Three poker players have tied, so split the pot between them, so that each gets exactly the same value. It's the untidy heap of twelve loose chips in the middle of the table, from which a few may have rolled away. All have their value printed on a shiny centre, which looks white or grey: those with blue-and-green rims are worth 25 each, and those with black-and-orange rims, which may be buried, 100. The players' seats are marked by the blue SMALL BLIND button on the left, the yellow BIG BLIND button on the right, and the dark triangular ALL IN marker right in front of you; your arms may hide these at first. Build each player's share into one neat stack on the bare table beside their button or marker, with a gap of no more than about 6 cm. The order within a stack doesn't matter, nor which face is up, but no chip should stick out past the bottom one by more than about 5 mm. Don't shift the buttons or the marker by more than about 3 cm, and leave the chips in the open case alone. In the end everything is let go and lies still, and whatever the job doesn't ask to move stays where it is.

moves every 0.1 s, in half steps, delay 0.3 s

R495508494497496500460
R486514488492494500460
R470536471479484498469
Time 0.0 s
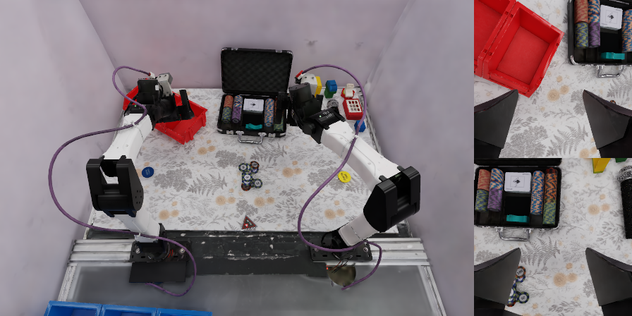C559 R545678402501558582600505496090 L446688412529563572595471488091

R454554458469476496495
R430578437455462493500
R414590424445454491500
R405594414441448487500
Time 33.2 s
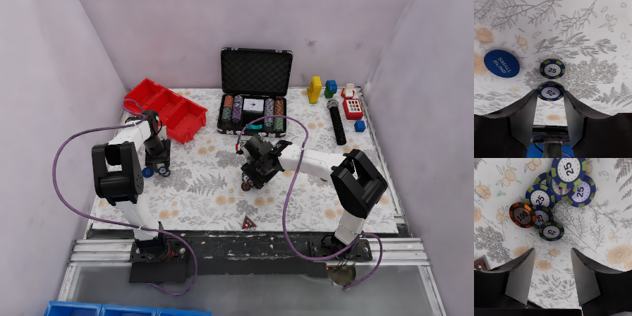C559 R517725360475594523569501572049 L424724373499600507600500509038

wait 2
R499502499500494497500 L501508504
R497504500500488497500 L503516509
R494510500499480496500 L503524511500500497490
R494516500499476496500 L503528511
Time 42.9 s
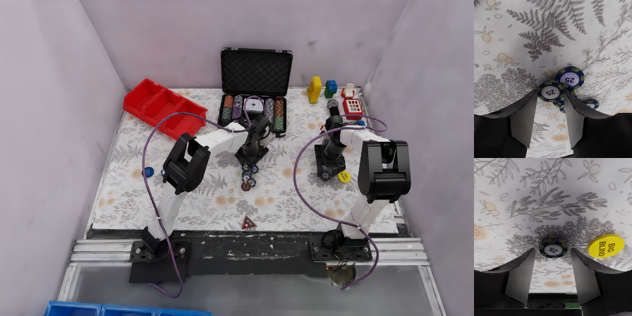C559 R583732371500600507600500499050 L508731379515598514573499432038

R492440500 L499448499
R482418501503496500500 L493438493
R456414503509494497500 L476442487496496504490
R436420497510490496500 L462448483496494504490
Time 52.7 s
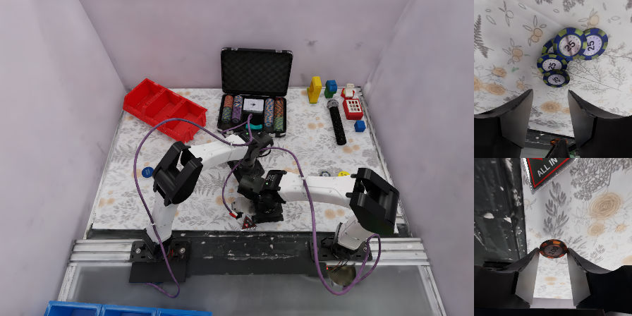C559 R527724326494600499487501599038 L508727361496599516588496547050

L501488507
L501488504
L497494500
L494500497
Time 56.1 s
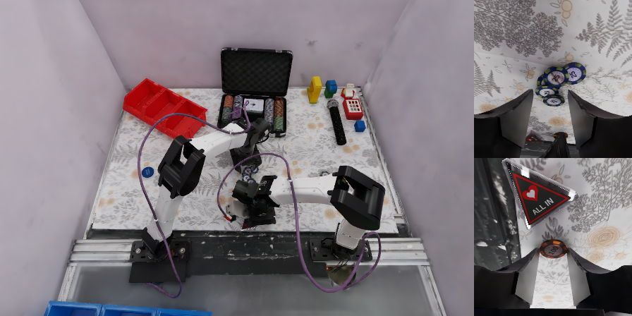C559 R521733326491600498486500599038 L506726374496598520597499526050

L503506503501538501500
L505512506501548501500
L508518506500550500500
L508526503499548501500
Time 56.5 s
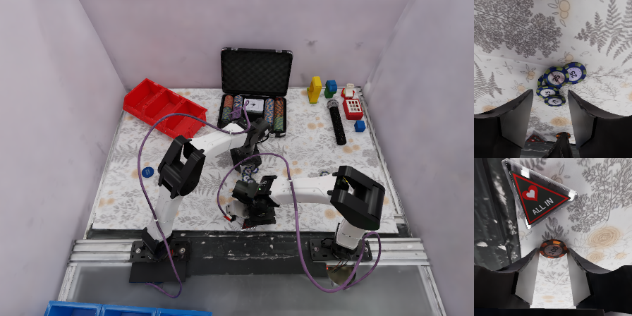C559 R521733326491600498486500599038 L506726374497598521598499519050

L507530502497536500500
L506536500496522501500
L504534496494512500500
L503532494494508500500
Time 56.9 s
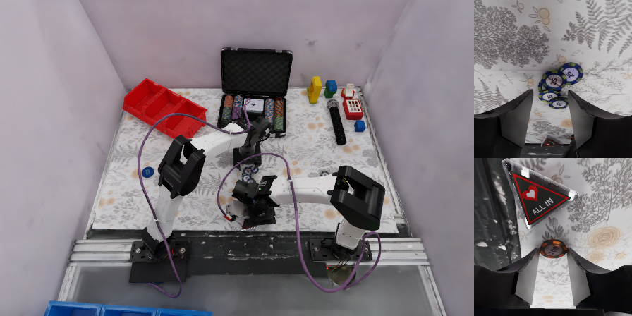C559 R521733326491600498486500599038 L507726376501597524600500497050

L503528494494504500500
L502526493494504500500
L500526492494502500500
L500524492494502500500
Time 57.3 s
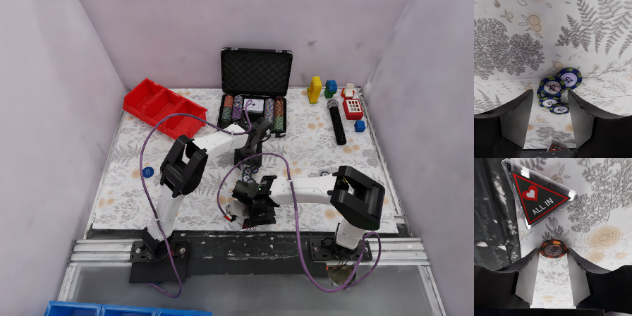C559 R521733326491600498486500599038 L507728377502597524600500493050

L499520490494502500500
L497520489493502501500
L497520489493502501500
L497522489493502501500
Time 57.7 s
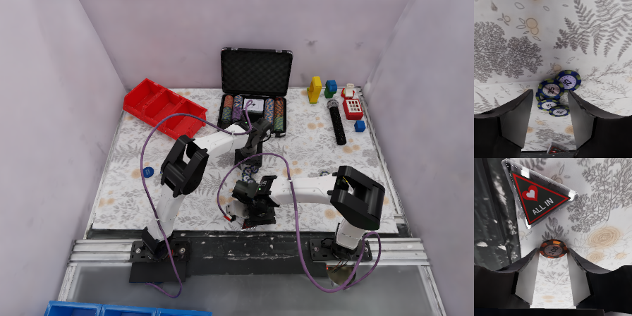C559 R521733326492600498486500599038 L508729377502597524600499493050

L496520490494502500500
L497514491
L497508494
hold
hold
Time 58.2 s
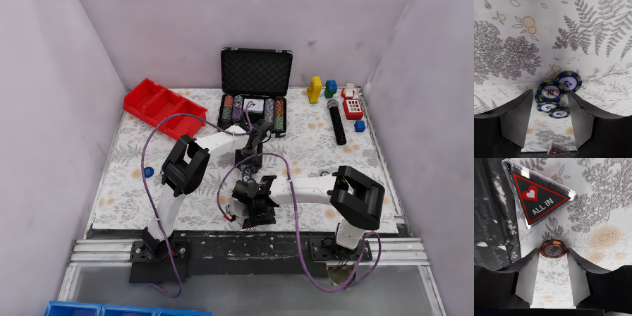C559 R521733326492600498486500599038 L507731376502598522600499492050

hold
hold
hold
R500500500500498500514 L499500499499498501477
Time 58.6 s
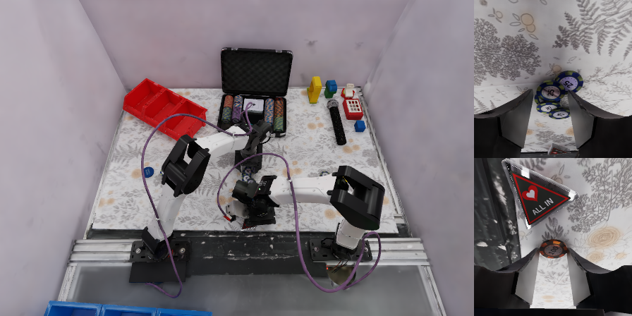C559 R521733326492600498486500599038 L508732376503598521600499491050

R500500500500498500512 L497500500499498501477
R500500500500500500510 L497500500499498501483
L497500500499498501489
R498478504 L499482499499500501489
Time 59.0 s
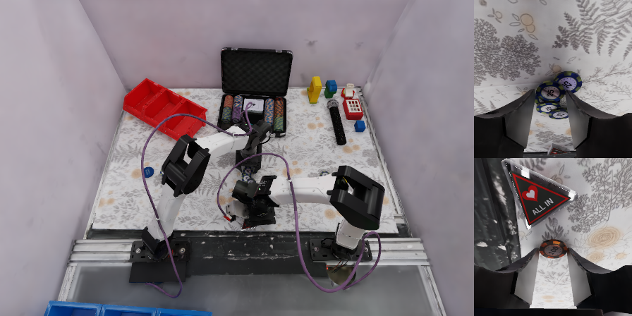C559 R522733325492600498486501599049 L508732376503598521600499491038

R498456504 L499464499499500501489
R498432504 L499444499
R497410503 L503428503
R501410501 L491428503
R506416500 L479432501501498499490
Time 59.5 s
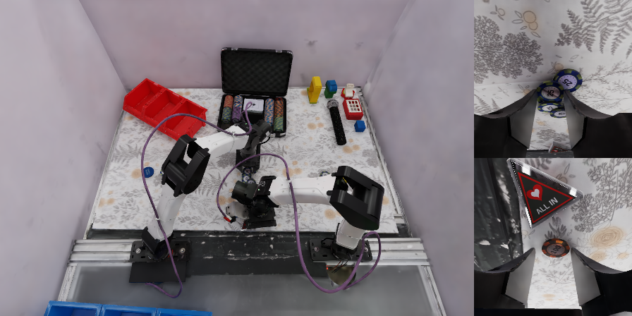C559 R521732325493600497486502599049 L507730376502598520600500492038

R511440497 L445448494
R513458499 L421450495503496497490
R511470497 L386450493506494495490
R506470500 L370454499510494493490
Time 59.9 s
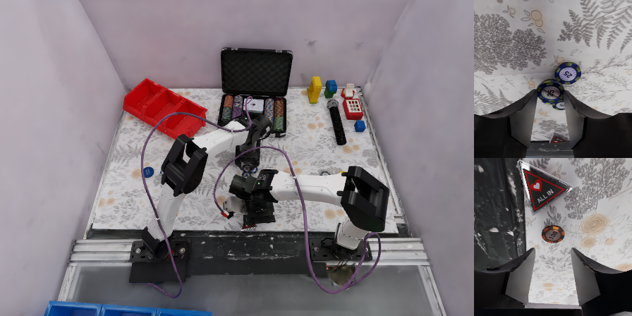C559 R520722326492600498486501599049 L505726376500598518600502493038

R500472508503506506500 L360460506512496492490
R497472517504512507500 L360466509512498492490
R488474536505528511500 L360470509512500492490
R483478552507542513500 L358474507510500493490
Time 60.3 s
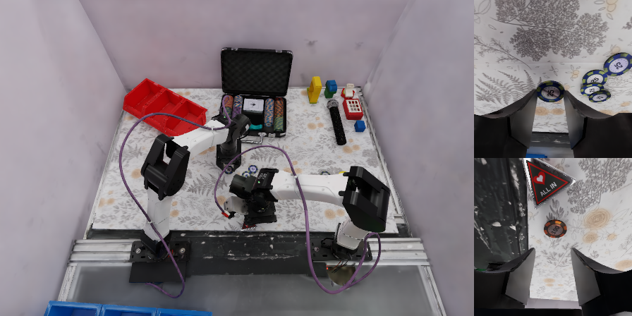C559 R521722325494600497486502599049 L482723373496599515600504500038

R472480576511564514500 L357476506510502493490
R462486591512578516500 L357478506511504495490
R455494603517588515500 L361484505510504496490
R455498609517594515500 L367490505510506496490
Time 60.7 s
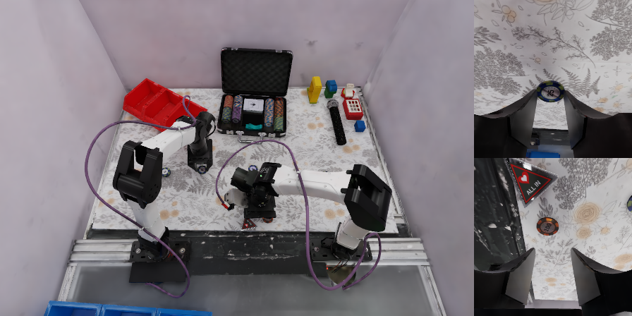C559 R520719332490600500501500600049 L457722373497599515600502507038

R456504608519594512500 L389494505509508497490
R455508606521592513500 L409498506510510499490
R461520592521582510500 L442496508510512499490
R467526581520572509500 L464496509511512497490
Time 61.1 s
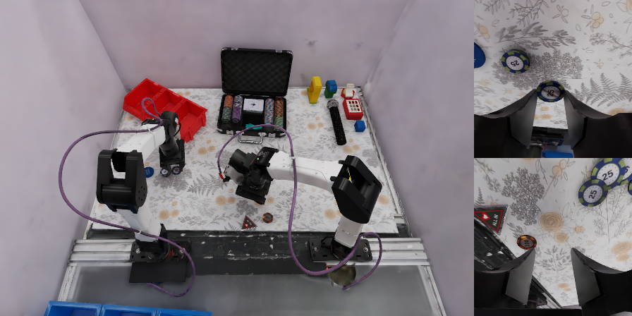C559 R515720346489599510541495591049 L433722372497599514599501513038

R476522562517556506500 L484490512511510497490
R480516552515542507500 L498490513511508497490
R483502538513528507500 L505486511510506499490
R486494529511518506500 L505486511510506499490
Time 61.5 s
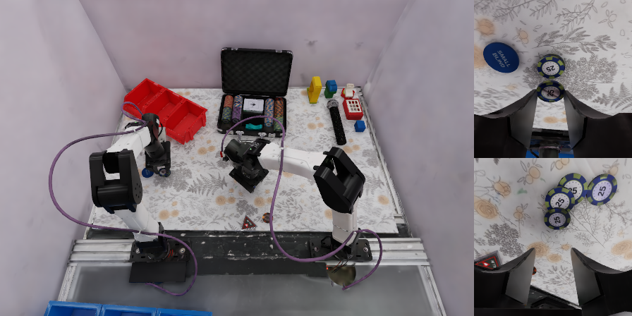C559 R511725357493598519569491572049 L424724371497599515599501511038

R488490525511512506500 L507486510509504497490
R488490522510510505500 L507486510509504497490
R491492520508508503500 L505488509509504497490
R492492518508508503500 L504488507507502499490
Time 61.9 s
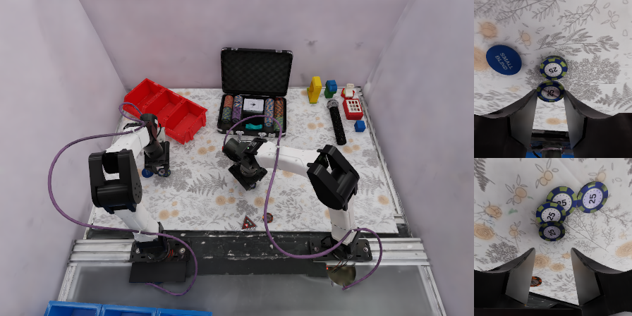C559 R510727359494597522575490565049 L424724372497599515600501510038

R494494517507506504500 L504492504
R497496511506504503500
R498498507
hold
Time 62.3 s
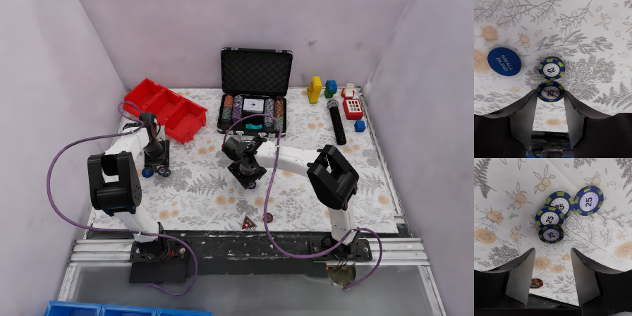C559 R509726361494597525577489563049 L424722373498598519600500509038

hold
hold
hold
hold
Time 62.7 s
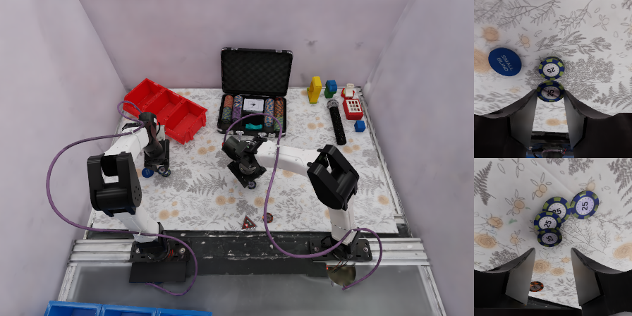C559 R509726362493596526578489562049 L424722373499598519600500509038

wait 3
L500512503
L498520507497500500490
L498530510
L500536511494500500490
L501536510
L500532508
L500526508
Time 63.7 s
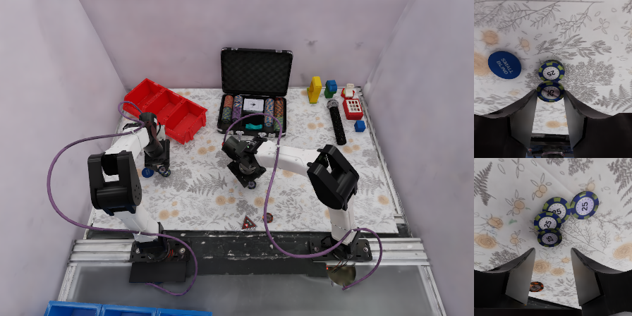C559 R509726362493596526578489562049 L424724374499598519600500509038

L501522507
L501520504
L500520503
L500518500
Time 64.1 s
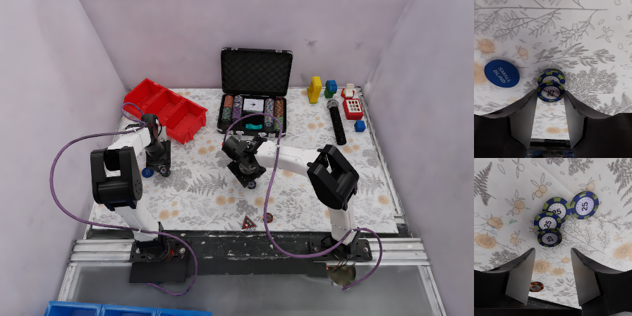C559 R509726362493596526578489562049 L424727376499598519600500509038

L501518499
L500514497
L502514496
L502512496
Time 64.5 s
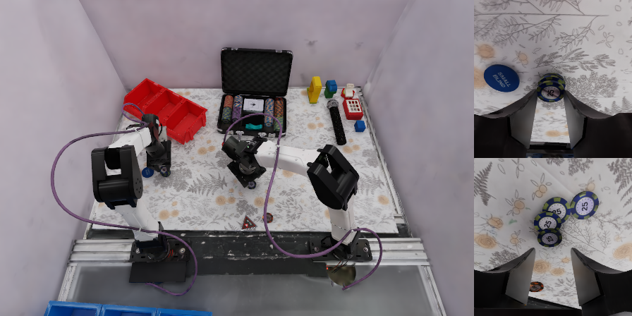C559 R509726362493596526578489562049 L424728376499598519600500509038

L502512496
L502510496
L501506499
L501502499
hold
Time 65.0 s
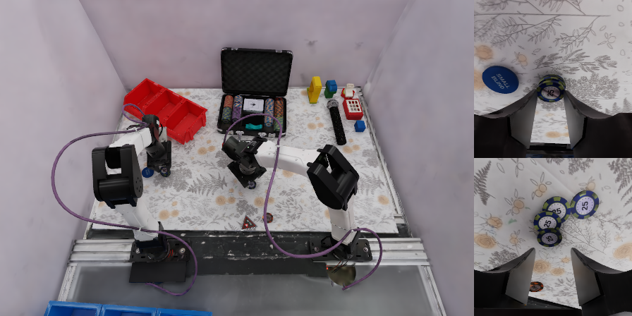C559 R509726362493596526578489562049 L424729376499598518600500509038

hold
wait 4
L499500501500500500514
L500500500500500500512
L500500500500500500510
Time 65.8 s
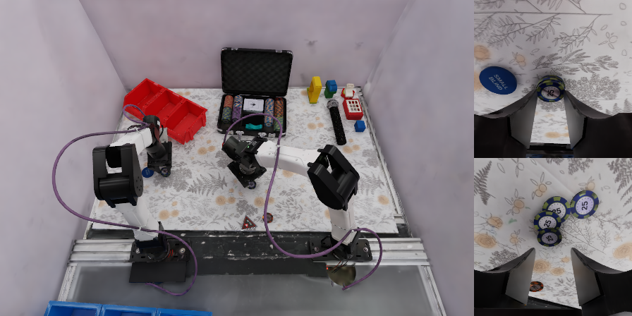C559 R509726362493596526578489562049 L424730376499598517600500509038

hold
hold
hold
hold
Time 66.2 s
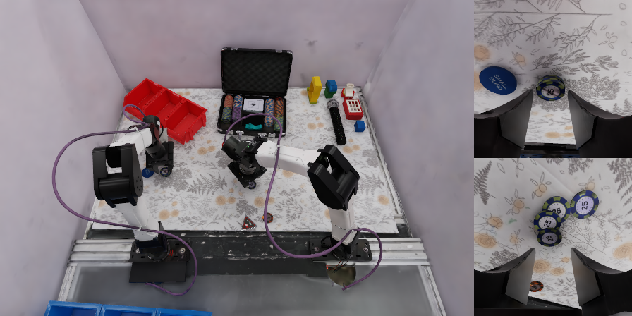C559 R509726362493596526578489562049 L424730376499598517600500509050

hold
R511482500499502501500 L500484500
R524464502497506500500 L500468500
R559452502497514503500 L510450499
R590448502496520501500 L521434499501496499500
R633460501494528503500 L552430497504492499500
R657476500491534503500 L578432489507488499500
R673490496490538504500 L612446479509480497500
R674492498491538505500 L632460474509474497500
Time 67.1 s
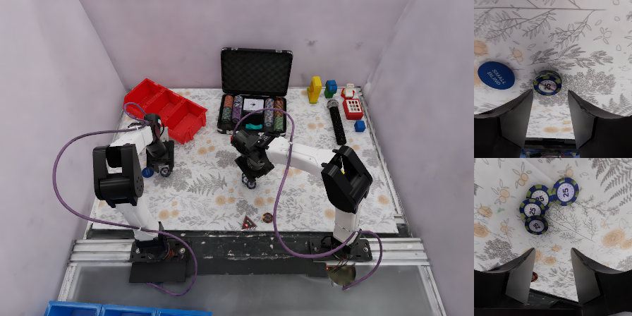C559 R520718363492596527584492554049 L427726376499599516600499509050

R663492497491534505500 L645474470509466497500
R654492497493530507500 L647486463504462499500
R629496496493522504500 L644490463504458499500
R609502493491516503500 L642490467506456500500
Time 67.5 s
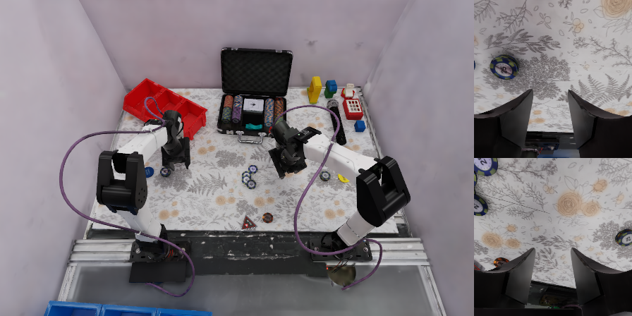C559 R549715364495596526595496531049 L449720373501598520599496512050

R570504492491506503500 L642490476507454502500
R545506493491500503500 L646490486510454502500
R521508491493496501500 L640498488510454502500
R507508490493494501500 L631504487510456502500
